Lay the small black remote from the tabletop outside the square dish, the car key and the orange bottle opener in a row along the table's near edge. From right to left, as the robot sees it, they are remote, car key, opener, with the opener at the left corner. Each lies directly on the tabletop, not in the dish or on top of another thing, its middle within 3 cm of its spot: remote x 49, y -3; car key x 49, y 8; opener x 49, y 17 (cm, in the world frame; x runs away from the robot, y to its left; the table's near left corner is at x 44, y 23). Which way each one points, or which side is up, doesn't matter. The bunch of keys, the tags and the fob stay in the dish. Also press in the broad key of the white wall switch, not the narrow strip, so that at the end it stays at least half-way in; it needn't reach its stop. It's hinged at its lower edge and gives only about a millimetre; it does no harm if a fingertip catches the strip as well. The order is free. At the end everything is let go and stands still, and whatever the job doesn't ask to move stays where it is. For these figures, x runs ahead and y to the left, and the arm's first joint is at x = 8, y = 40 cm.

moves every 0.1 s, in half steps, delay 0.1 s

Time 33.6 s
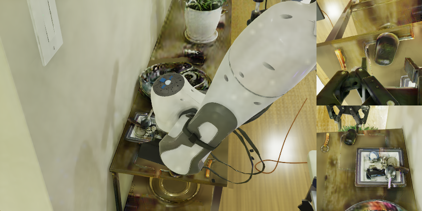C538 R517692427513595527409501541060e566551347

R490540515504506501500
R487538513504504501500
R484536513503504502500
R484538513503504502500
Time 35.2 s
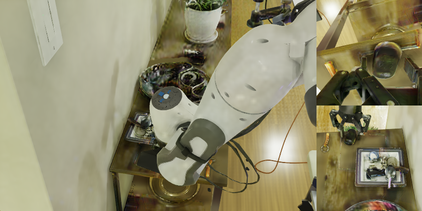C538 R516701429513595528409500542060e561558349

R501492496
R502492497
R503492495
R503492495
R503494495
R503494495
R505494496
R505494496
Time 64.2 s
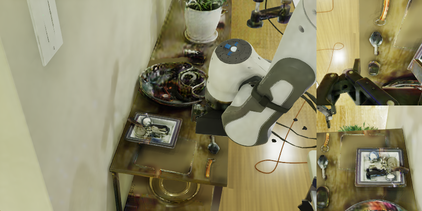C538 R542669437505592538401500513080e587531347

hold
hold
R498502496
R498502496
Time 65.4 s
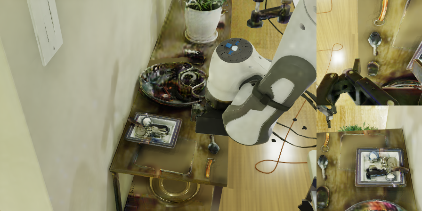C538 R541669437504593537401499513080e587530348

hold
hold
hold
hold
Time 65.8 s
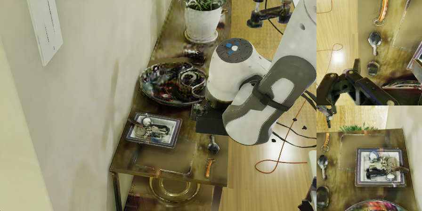C538 R541669437504593537401499513080e587530348

hold
hold
hold
hold
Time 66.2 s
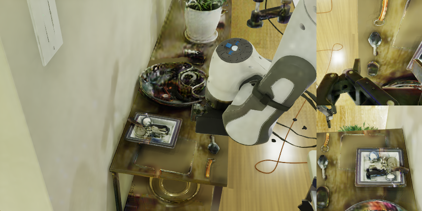C538 R541669437504593537401499513080e587530348

done
